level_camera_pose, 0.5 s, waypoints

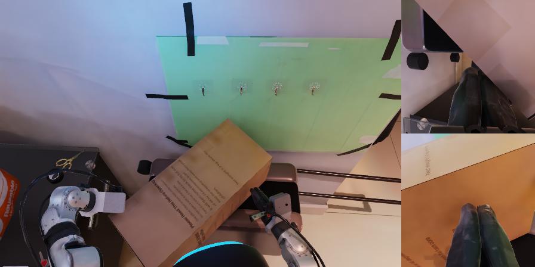R 100 763 308, -43 18 88, 90 21 39, 0. L -268 760 278, 38 90 21, -8 26 -96, 0. Camera 946, -5 83 55, 100 6 0
R525691327457518588590521539000 L433690319538590521492526404000

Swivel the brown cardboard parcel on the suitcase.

R524691327456518588589522540000 L433690319538590521492525404000
